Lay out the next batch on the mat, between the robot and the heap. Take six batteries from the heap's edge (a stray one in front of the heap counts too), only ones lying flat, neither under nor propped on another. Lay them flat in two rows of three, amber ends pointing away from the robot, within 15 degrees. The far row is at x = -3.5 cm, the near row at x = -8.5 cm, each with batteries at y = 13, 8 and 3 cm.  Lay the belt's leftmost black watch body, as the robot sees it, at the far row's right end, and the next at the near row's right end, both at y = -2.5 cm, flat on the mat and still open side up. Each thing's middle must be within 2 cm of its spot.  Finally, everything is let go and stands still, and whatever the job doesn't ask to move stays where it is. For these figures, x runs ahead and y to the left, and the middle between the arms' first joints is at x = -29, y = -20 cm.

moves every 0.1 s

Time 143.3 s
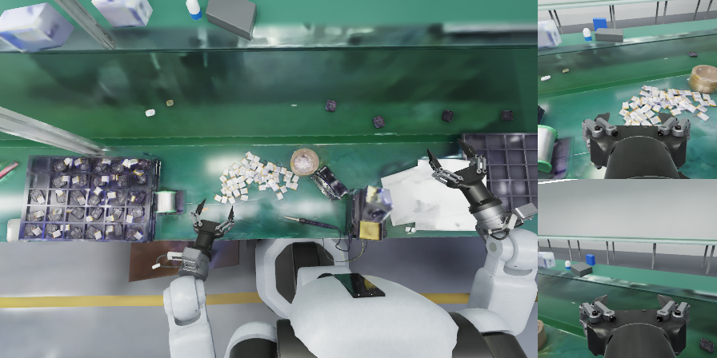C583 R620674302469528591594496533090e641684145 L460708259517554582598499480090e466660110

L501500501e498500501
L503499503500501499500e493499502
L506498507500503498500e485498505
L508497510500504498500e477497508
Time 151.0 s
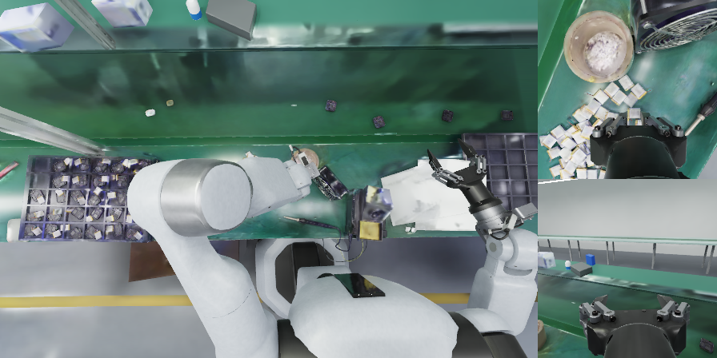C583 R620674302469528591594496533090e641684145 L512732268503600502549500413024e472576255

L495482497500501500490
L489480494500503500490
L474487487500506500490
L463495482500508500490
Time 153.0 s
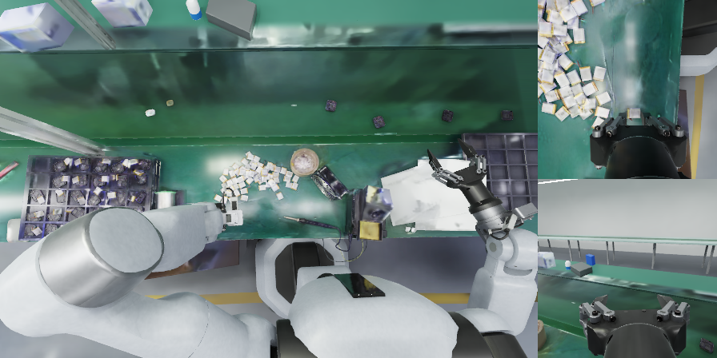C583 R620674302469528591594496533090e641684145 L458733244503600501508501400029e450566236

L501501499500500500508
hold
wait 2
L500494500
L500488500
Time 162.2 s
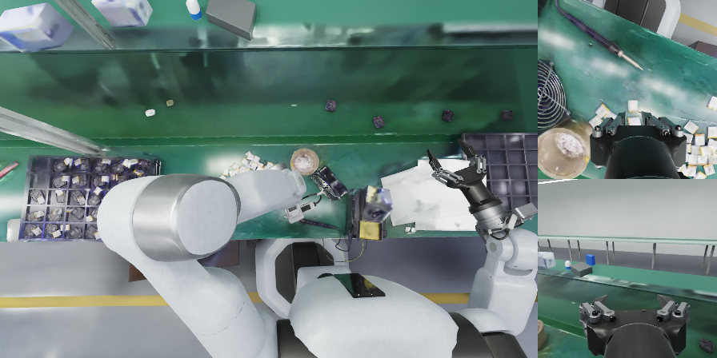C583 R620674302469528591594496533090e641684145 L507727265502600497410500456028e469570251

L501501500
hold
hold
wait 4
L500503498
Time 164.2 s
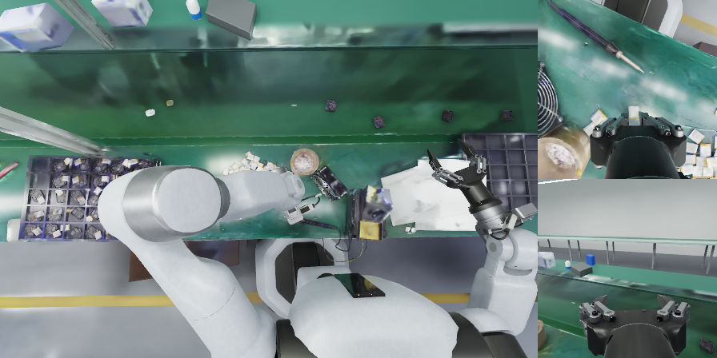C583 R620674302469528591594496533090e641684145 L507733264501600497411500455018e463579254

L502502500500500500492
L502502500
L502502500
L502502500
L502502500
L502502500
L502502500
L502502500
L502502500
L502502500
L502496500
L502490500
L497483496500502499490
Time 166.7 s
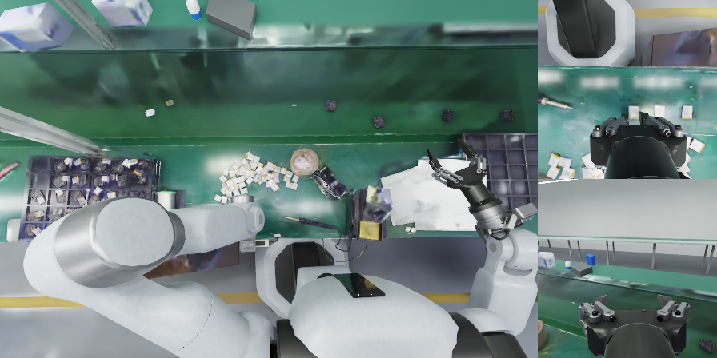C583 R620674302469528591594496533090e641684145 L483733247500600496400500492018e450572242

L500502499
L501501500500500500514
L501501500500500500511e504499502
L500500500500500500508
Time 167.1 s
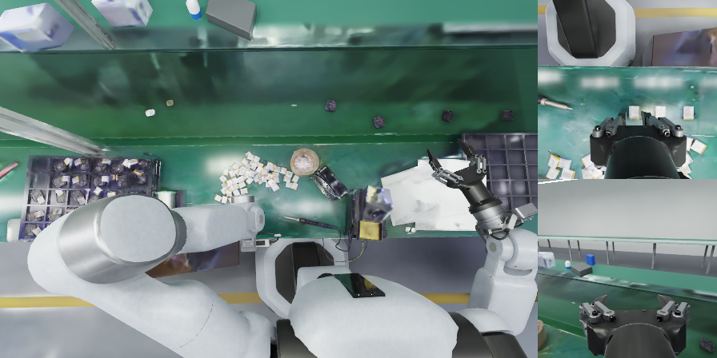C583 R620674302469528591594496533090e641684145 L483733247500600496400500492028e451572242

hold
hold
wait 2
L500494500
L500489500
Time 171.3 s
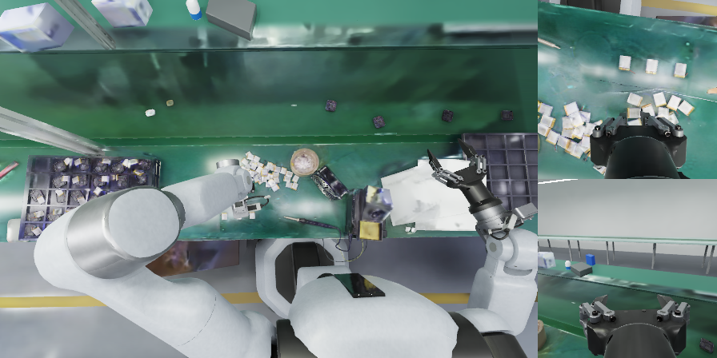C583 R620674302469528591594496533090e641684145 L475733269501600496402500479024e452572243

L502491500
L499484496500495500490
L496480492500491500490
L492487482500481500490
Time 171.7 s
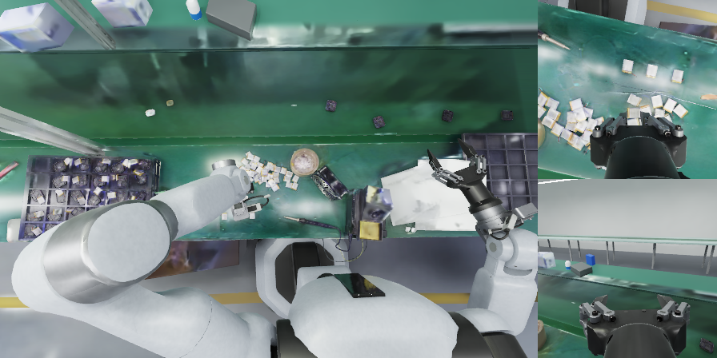C583 R620674302469528591594496533090e641684145 L474727267502600497405500468023e450568238

L489495475500473500490
L486500465499466500490
L484500462500461500490
L484500460499460500490e476500473
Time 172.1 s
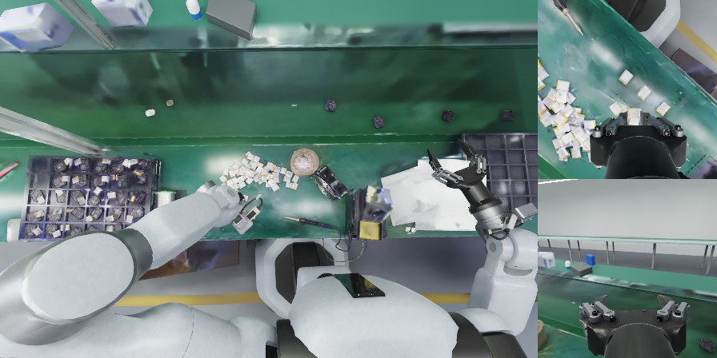C583 R620674302469528591594496533090e641684145 L468727253503600498434501425023e441568228

L485500459499461500490e477500471
L484500462500461500490
L486500460499461499490
L489503467500467499490
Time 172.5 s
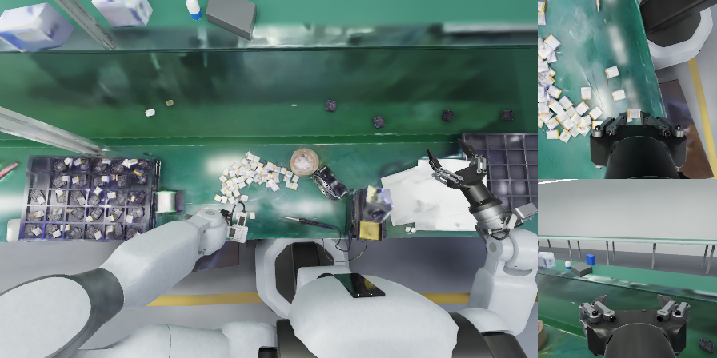C583 R620674302469528591594496533090e641684145 L461727238503600500486500401023e431569216

L491506473500473499490
L495510482499483499490e491508494
L497512491500491500490e497509507
L498511495500497501490
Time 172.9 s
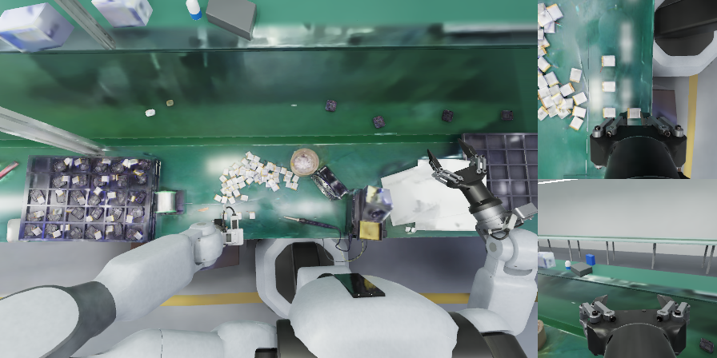C583 R620674302469528591594496533090e641684145 L459731231504600501508501400023e426572212

L500510497
L501506500
L500503501e505499509
L500501501500500500514e507496509
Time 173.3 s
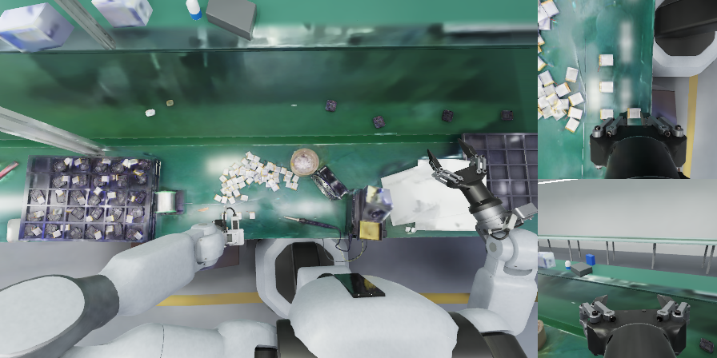C583 R620674302469528591594496533090e641684145 L459733231504600501509500400024e426574214

L499501500499501500512
L500501500500500500508
hold
hold
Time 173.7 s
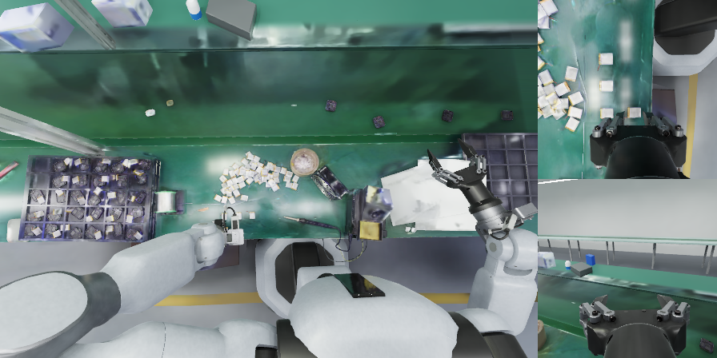C583 R620674302469528591594496533090e641684145 L459733231503600501508500400034e427574215

hold
hold
L501494500
L501488500
L502485505500502500494
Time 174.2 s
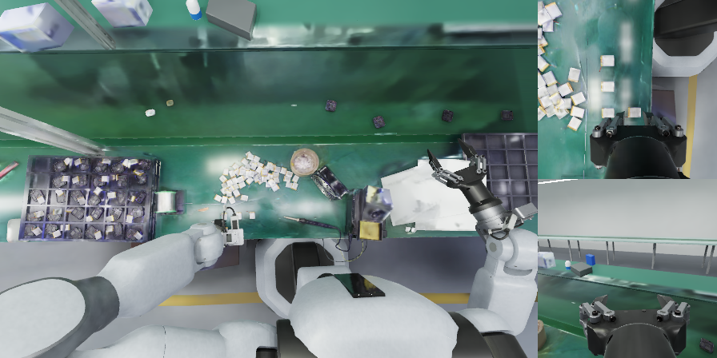C583 R620674302469528591594496533090e641684145 L460730231504600501508500400033e429571215

L504486509500503500494
L510491523500506500500e514492515
L515497533500509500500e515499527
L518500544501511501500
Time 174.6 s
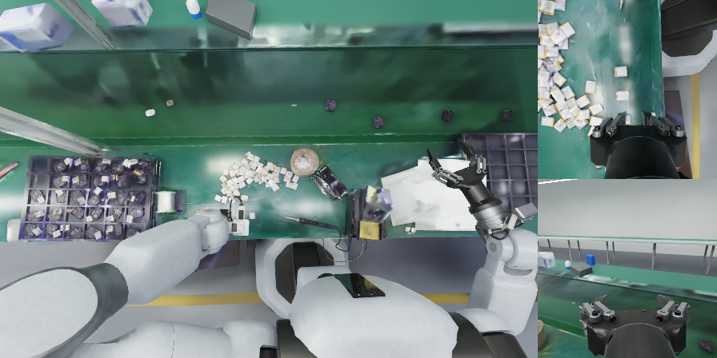C583 R620674302469528591594496533090e641684145 L465727241504600500499500400029e434569220

L522500548500512501500
L521500546500512501500
L519500542501510500500
L512500528501507500500
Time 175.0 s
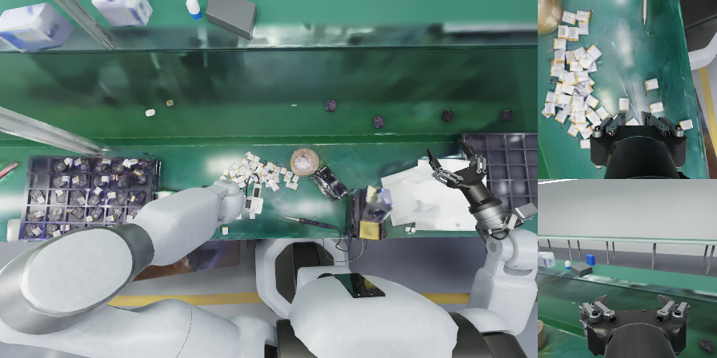C583 R620674302469528591594496533090e641684145 L473727258504600500484500401029e440570231

L507500518500504500500
L503501507
L500500504
hold
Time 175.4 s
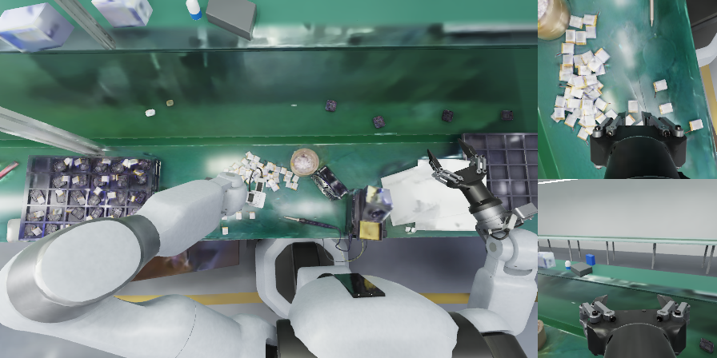C583 R620674302469528591594496533090e641684145 L474727261504600499481500402029e442571234

hold
L501503500
L503507499
L505511499
L505513499
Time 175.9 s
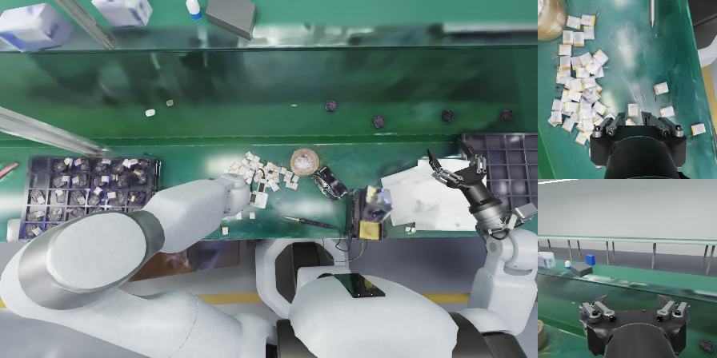C583 R620674302469528591594496533090e641684145 L476730261504600499481500402029e443573236

L502511500
L500509500
L500505501
L500503501
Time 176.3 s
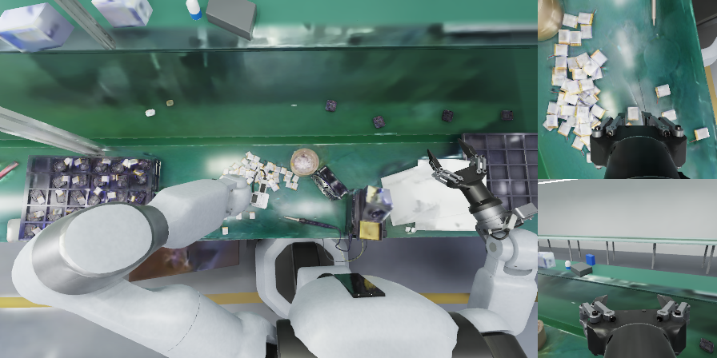C583 R620674302469528591594496533090e641684145 L476733260504600499481500402029e443576239

L500502501501501501482
L499502501501501500482
L499501501501500500487
L499500501501500500492
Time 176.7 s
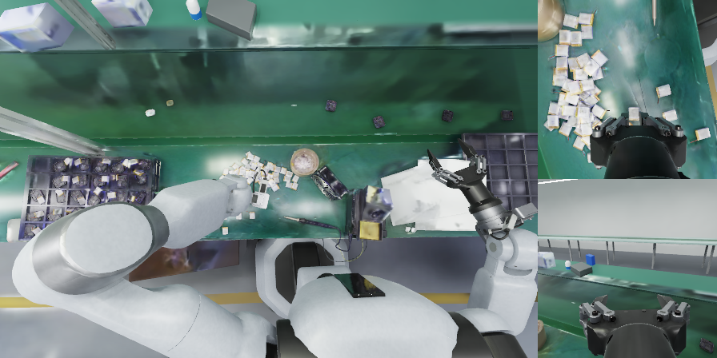C583 R620674302469528591594496533090e641684145 L476733261504600500481500402018e443575238

L499500499500500500492
L499500500500500500492
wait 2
L499494500
L499488500
L500483497500504500490
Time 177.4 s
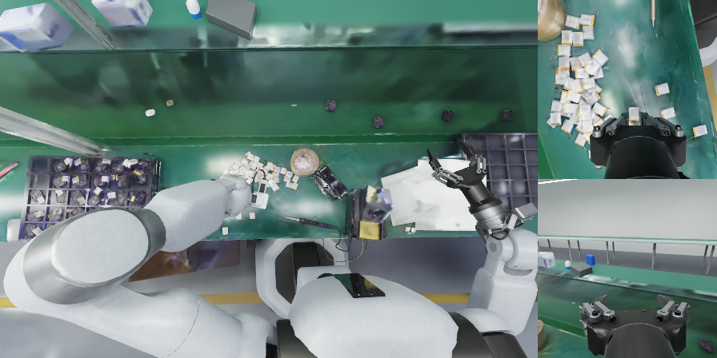C583 R620674302469528591594496533090e641684145 L476730260504600500480500402018e443573236

L500481494500508500490
L499487486500517501490
L497495479500525501490
L496499471499531500490
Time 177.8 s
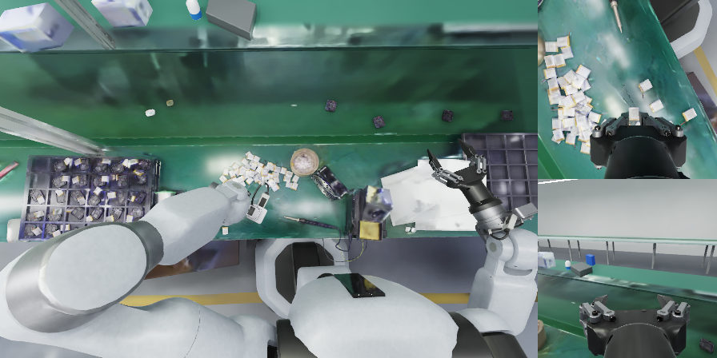C583 R620674302469528591594496533090e641684145 L475726255503600499452501412018e446567233

L496500469499534500490
L496500468499535500490
L496500467499536500490
L495500467499535501490e523488506
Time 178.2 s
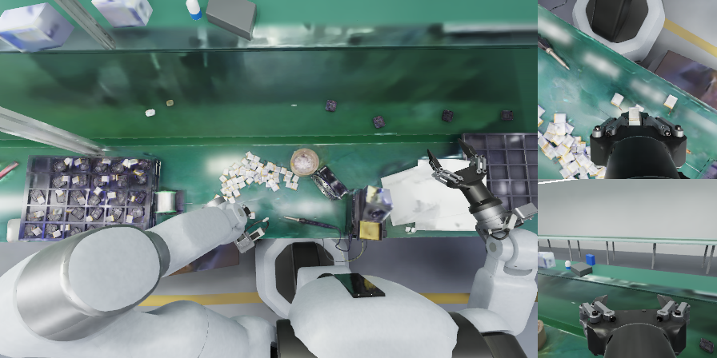C583 R620674302469528591594496533090e641684145 L473726244502600498413501450018e452562233

L495500466499534501490e525490509
L496503470499529500490
L497506475499523500490
L498510484499514500490
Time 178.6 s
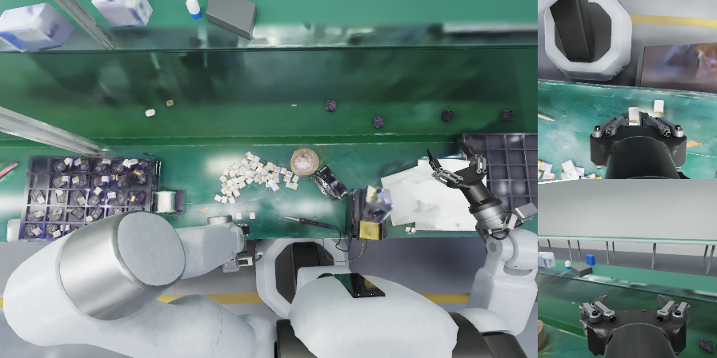C583 R620674302469528591594496533090e641684145 L472727235501600497401500487018e458562237

L499513490499507500490
L500512496499503500490
L500510498
L500506501
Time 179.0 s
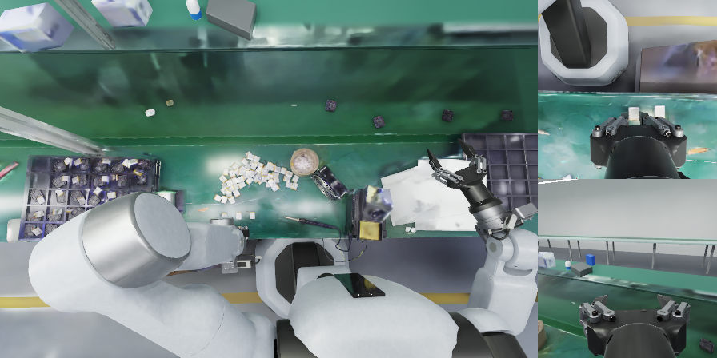C583 R620674302469528591594496533090e641684145 L471732233501600496400500492018e458566242

L500503500
L501501501500500500514
L501501500500500500511
L501501500500500500508
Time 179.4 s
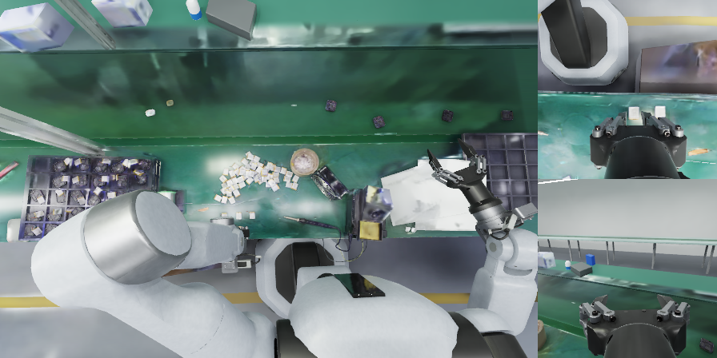C583 R620674302469528591594496533090e641684145 L471732233501600496400500492028e458567242

hold
hold
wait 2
L500494500
L500488500
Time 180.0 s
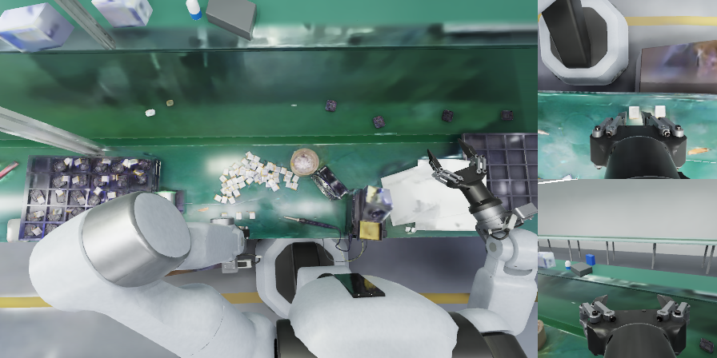C583 R620674302469528591594496533090e641684145 L472731233501600496400500492028e458565241

L498485507500497500500
L496486514500494500500
L491491533501488500500
L487497547501482500500
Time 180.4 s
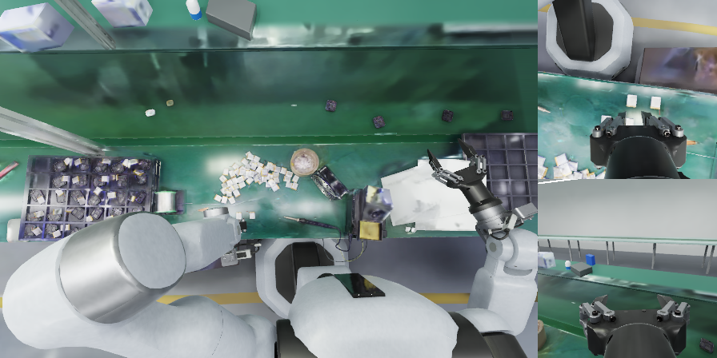C583 R620674302469528591594496533090e641684145 L469727241501600495403500477028e459561237

L486499557502480500500
L485499557502481501500e502504506
L489500541501487500500e504504507
L492500527501492500500
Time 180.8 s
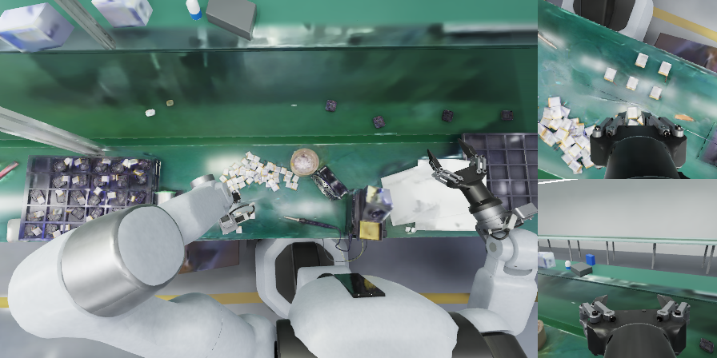C583 R620674302469528591594496533090e641684145 L464727259502600497411501455028e458562238

L496500511500496500500
L499500504
hold
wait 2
L501503497
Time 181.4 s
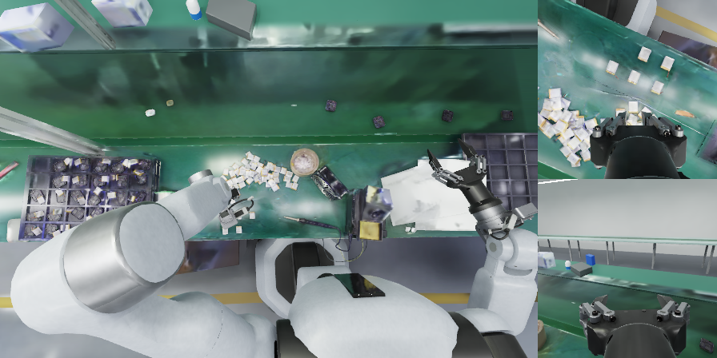C583 R620674302469528591594496533090e641684145 L464727261502600497412500453028e458563239

L501507496
L502511495
L503514495
L503512497
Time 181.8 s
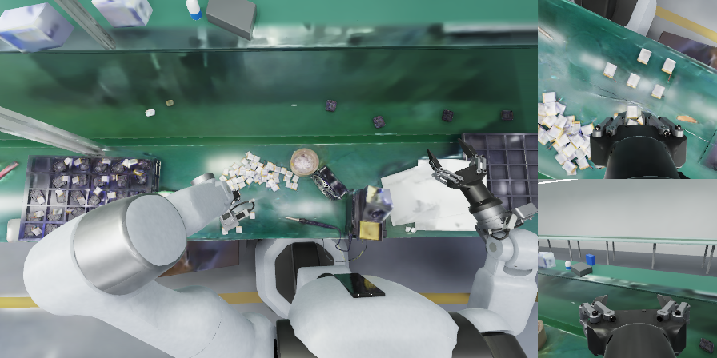C583 R620674302469528591594496533090e641684145 L464731259502600496412500453028e457566241

L502510499
L501506501
L501503501
L501501502501500500482
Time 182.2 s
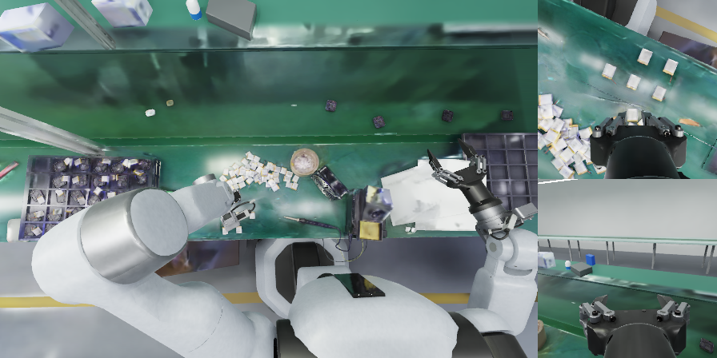C583 R620674302469528591594496533090e641684145 L464733259502600496412500453026e457568243

L501501502501500500482
L502500501500500500487
L501500500500500500492
L501500500500501500492
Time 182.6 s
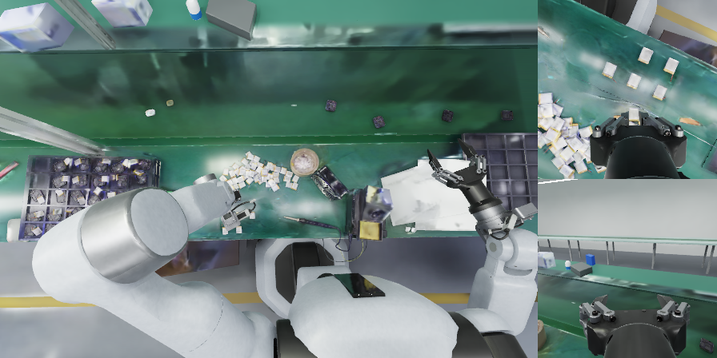C583 R620674302469528591594496533090e641684145 L464733259502600497412500453018e457567243

L501500500500501499492
L501494500
L501488499
L503483495500502500490
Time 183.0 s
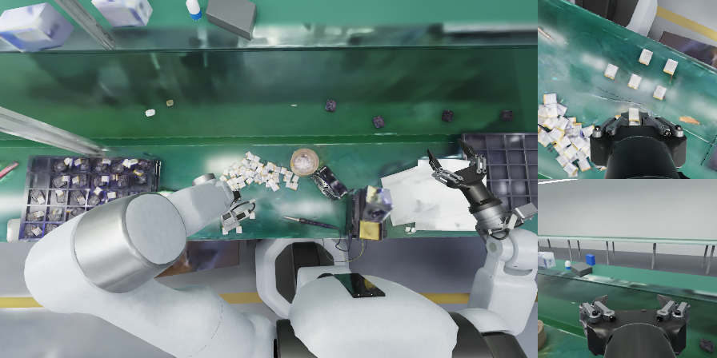C583 R620674302469528591594496533090e641684145 L465730259503600497411501454018e458565241

L506480490500504501490
L514487479500509501490
L522495469500514500490
L531499458499517500490
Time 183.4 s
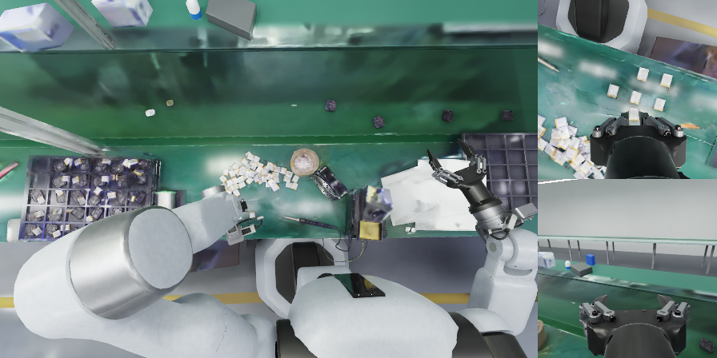C583 R620674302469528591594496533090e641684145 L472726250501600497405500467018e461561238

L534499454499519500490
L530503456499517500490
L525506462499514500490
L516510475498509500490e495516513
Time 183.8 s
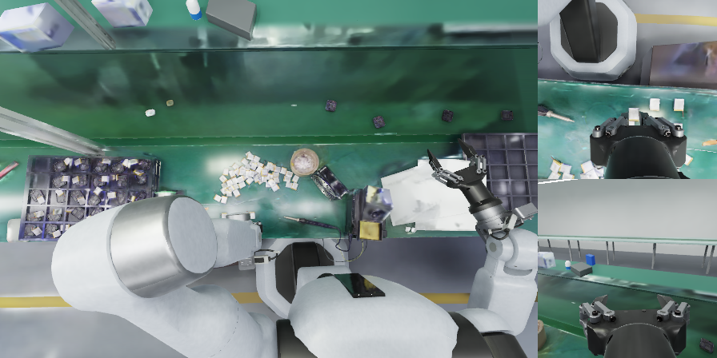C583 R620674302469528591594496533090e641684145 L482728236500600497401500489018e466563243

L508512486498505500490e488519512
L504511496
L501509499
L500506501
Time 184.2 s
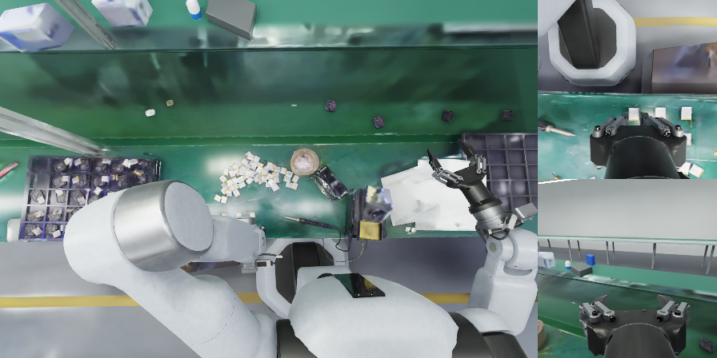C583 R620674302469528591594496533090e641684145 L484732233500600496400500492018e463568247

L499503501
L499501502501500500514e490503498
L499501501501500500511e489503497
L500500500500500500508
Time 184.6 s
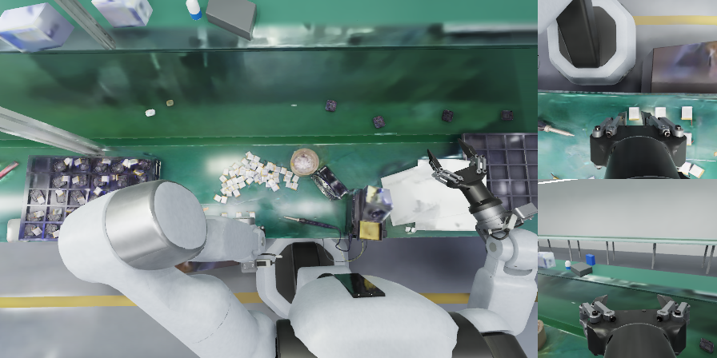C583 R620674302469528591594496533090e641684145 L484732233500600496400500492028e461569247

L500500500
hold
hold
hold
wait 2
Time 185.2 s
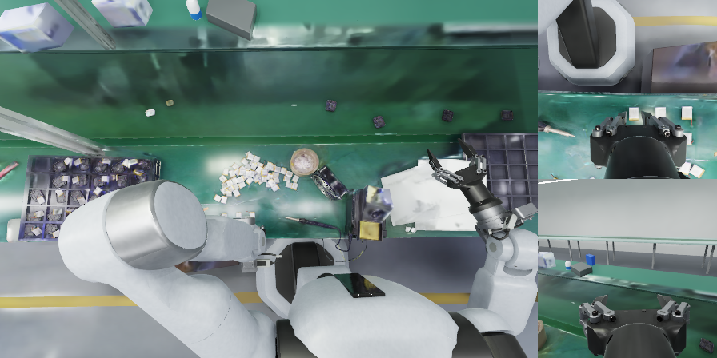C583 R620674302469528591594496533090e641684145 L484732233500600496400500492028e461569246

hold
hold
R494504506499499500471 L500489500
R489509512498498499471 L500479500
R478517524495492497479e543485532 L487465504
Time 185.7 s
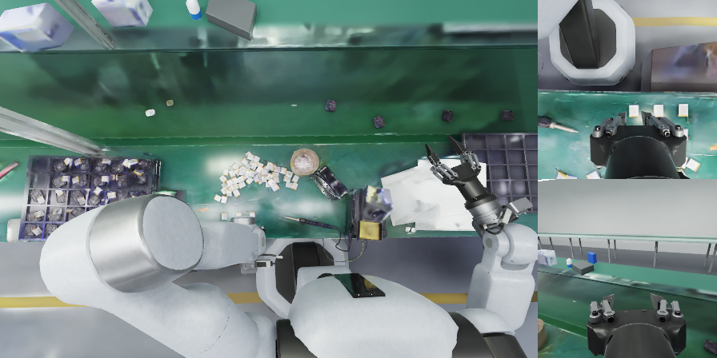C583 R616677305466531589593496536064e646683151 L483726234500600495400500493028e461563240

R469523532491487496494e561475551 L475456508
R465529537487482493500 L456464518
R463531540486479491500 L442476522
R467529541486478489500e553440598 L436484524502497501500
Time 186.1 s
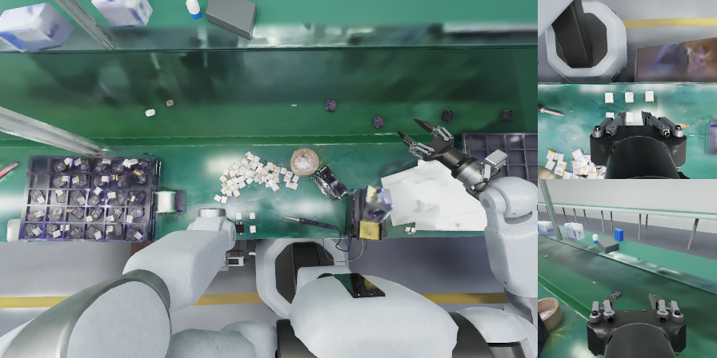C583 R599689319448549570579496561061e668670181 L466714239501600495400500494028e459549221

R469529540485477488500e533443601 L437487524502497501500
R474530539487477485500 L453491517
R468531541487476484500e489464604 L466493513e500499498
R466533545488475482500e471469608 L485496506e503499502
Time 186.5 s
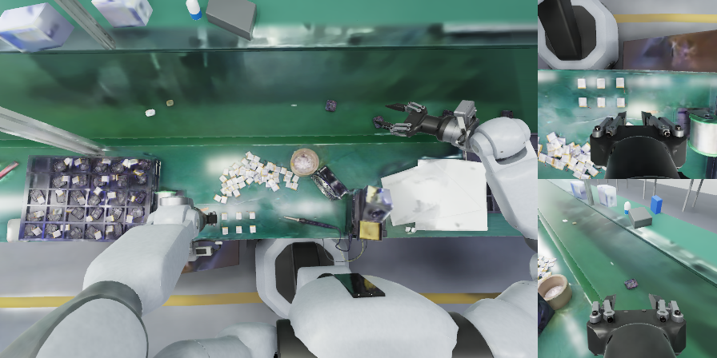C583 R586701331440569541555497584061e672655218 L449710246500600497400500492028e457548216

R464536548489474480500e452474610 L493499502
R464537547492477481500e441479596
R467536542495483485500
R474543528496489489500
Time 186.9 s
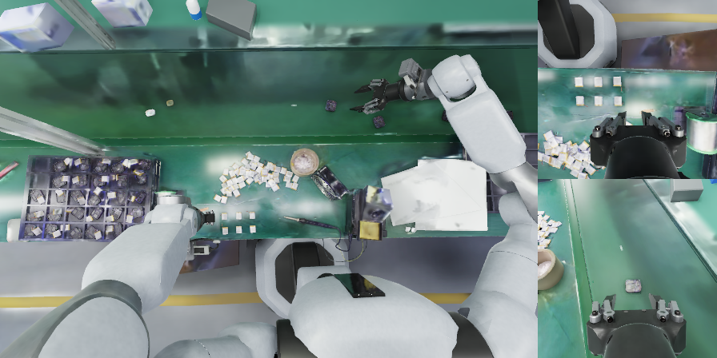C583 R570716347450585516525497597061e651648252 L448710246500600497400500492028e457548216

R475545518497493492500
R485537509498497496500
R489525504
R498513503
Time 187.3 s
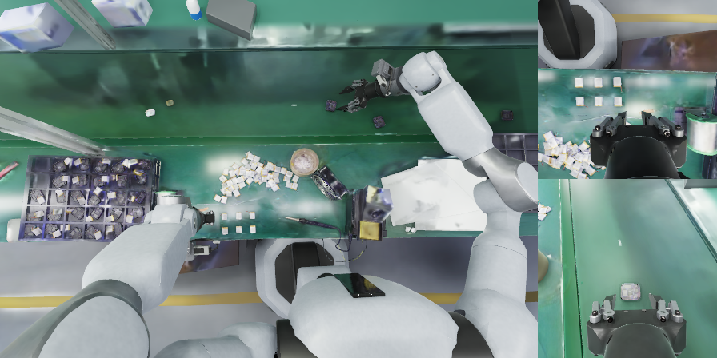C583 R564729350453588512520498598061e640650260 L448710246500600497400500491028e457548217

R499506500e498497502
Re500495502
R502500501
hold
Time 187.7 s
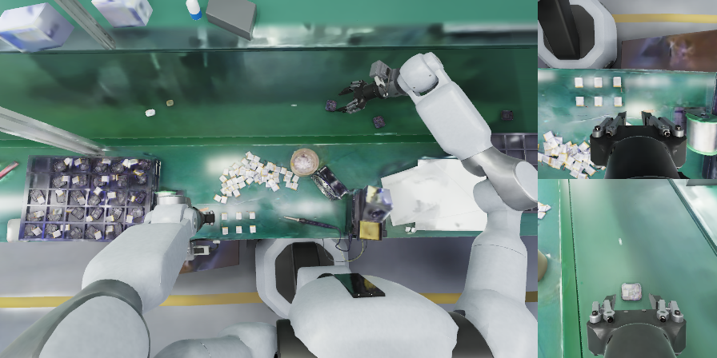C583 R564730350453588511520498598061e639649260 L448710246500600497400500491028e457548217

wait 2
R499502501500500499494
R497505501500500500494
R492509501500500500495
R490514501
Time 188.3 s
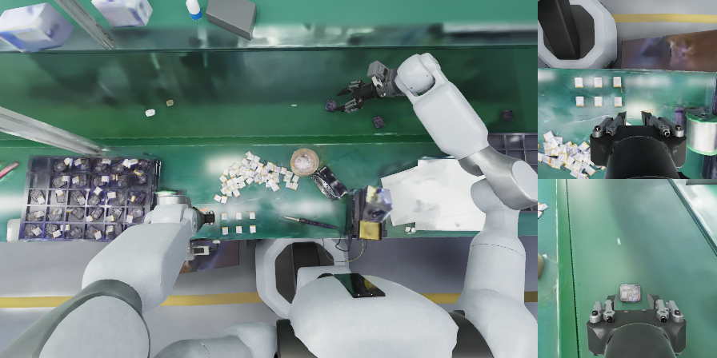C583 R562732351454588512520498598055e638650261 L448710246500600497400500491028e457548217

R490515500
R494514500
R498511500
R499509499
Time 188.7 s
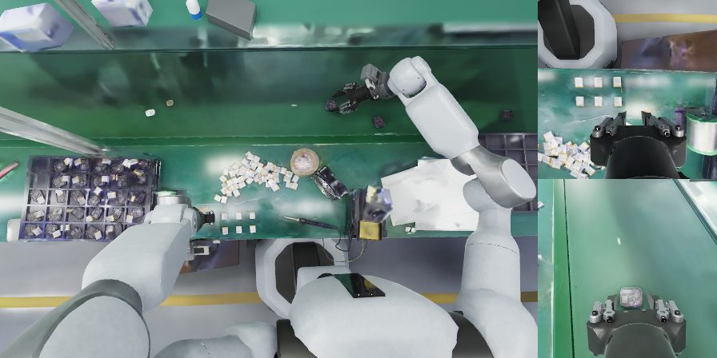C583 R560736352453588512520498598055e635652262 L448710246500600497400500491028e457548217

R500506499
R500504499
R499503499500500500476
R500503499500500500476
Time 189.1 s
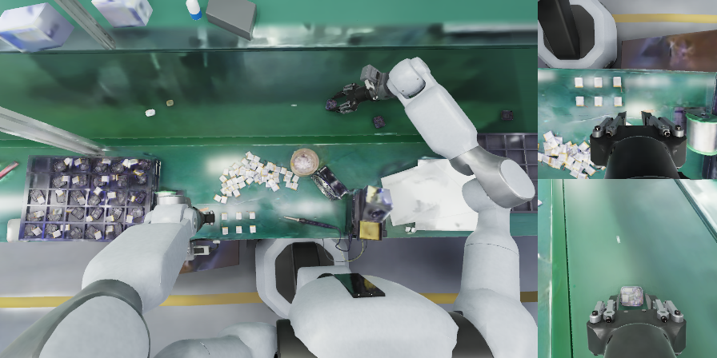C583 R560737352454588512521498598045e635652262 L448710246500600497400500491028e457548217

R499502499500500500483e501495502
R499501499500500500489e501495502
R500501499500499499489
R500501499500500500489
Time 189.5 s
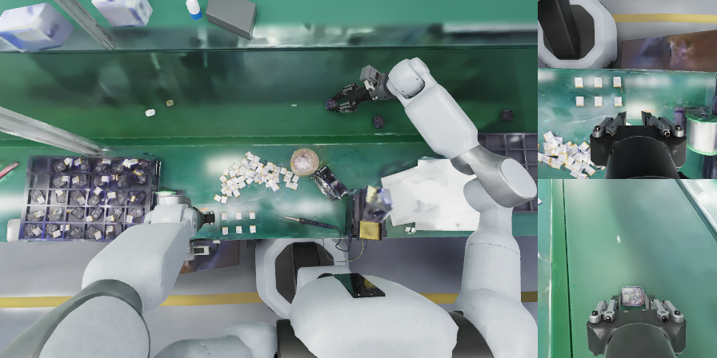C583 R560737352454588512520497598042e635651262 L448710246500600497400500491028e457548217

hold
hold
R500491499
R500481499
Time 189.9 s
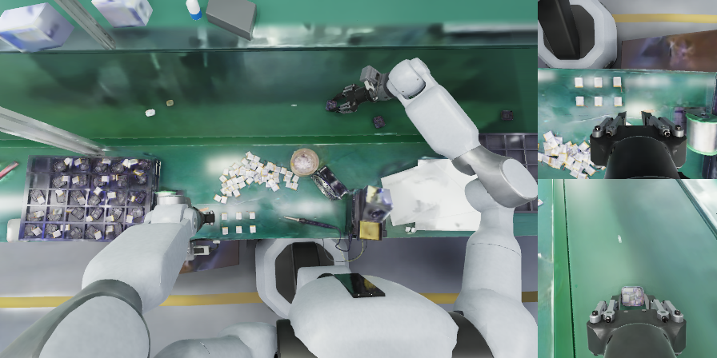C583 R560736351454588511521498598042e636650261 L448710246500600497400500491028e457548217

R495460495
R490446488
R483438479501498501490
R479439472501497501490
